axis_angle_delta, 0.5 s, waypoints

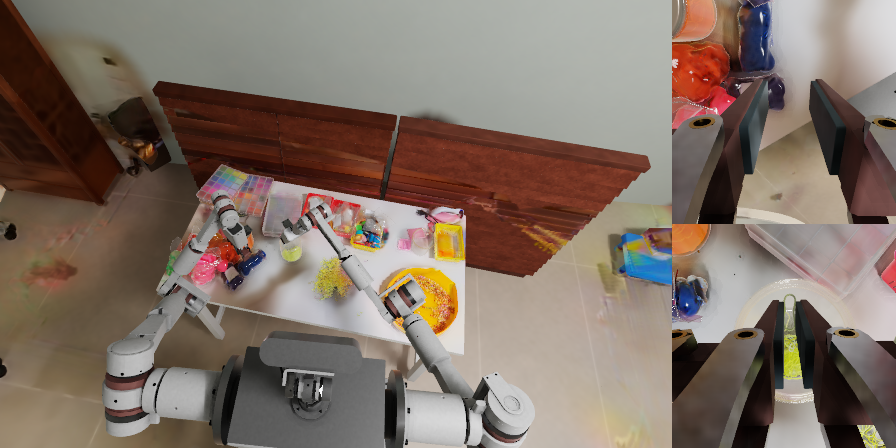R 605 174 106, 34 29 -90, 65 -76 0, 7. L 475 300 198, 0 -1 -100, -65 -76 0, 27. Camera -104 -37 1333, 54 3 -84, 9 -100 3

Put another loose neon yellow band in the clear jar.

right position: 0.0 -0.1 -3.6; rotation: -0.76 0.44 0.47 0.5; gripper: 0.0
left rotation: 0.08 0.03 -1.00 0.1; gripper: 2.8
